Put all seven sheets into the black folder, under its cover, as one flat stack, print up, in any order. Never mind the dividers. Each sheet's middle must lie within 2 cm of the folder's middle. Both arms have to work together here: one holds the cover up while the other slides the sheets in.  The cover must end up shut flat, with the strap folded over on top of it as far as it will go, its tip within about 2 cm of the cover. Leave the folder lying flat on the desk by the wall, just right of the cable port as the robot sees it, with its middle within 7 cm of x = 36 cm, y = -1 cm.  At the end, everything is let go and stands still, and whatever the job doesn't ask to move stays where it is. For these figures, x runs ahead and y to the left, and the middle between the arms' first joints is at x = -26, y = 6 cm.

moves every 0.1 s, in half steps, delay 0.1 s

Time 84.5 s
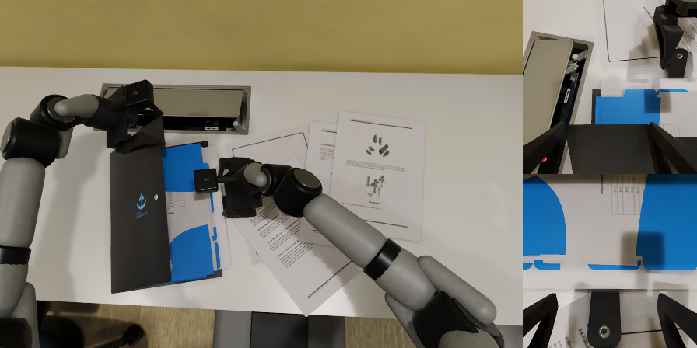C572 R474684295443582490479497598077e561623234 L442659324563577509514500401065e410613228

R656510496515458477491
R656516494515458477494
R650512491515456479491
R652512493515458479494
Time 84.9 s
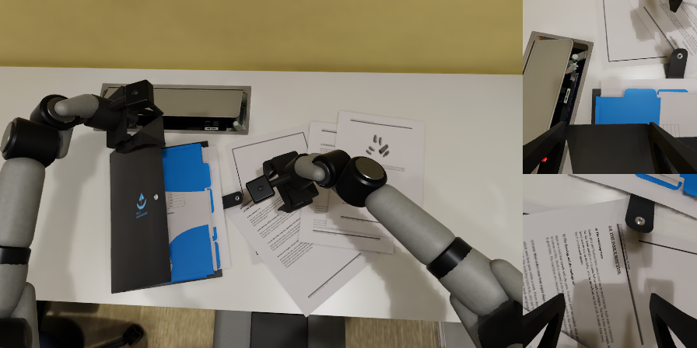C572 R502685294458589485448490585064e575614231 L442659324563577509514500401065e410613228

R656514494515460477491
R660514498517462477494
R656510496517460479491
R654510497515460479494
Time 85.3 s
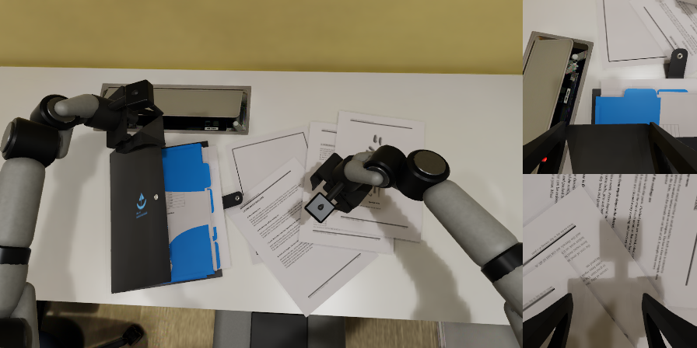C572 R532687293475596486423489562052e583607227 L442659324563577509514500401065e410613228

R652510497515462479491
R648508497515460481494
R648508495515460481490
R648510493515460481494
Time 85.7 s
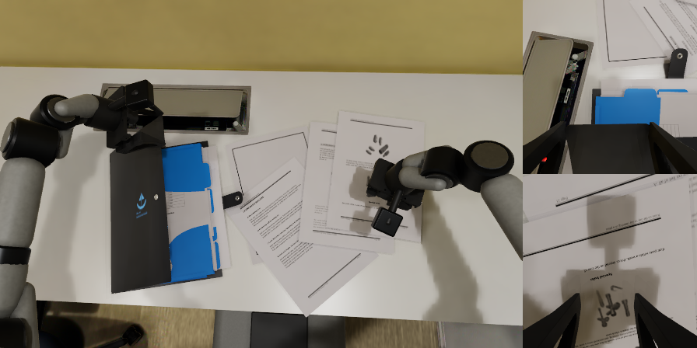C572 R565687295493600496405494530037e587604225 L442659324563577509514500401065e410613228

R618512490511468485494
R593520481505478488500
R547520482500488494500
R509514488
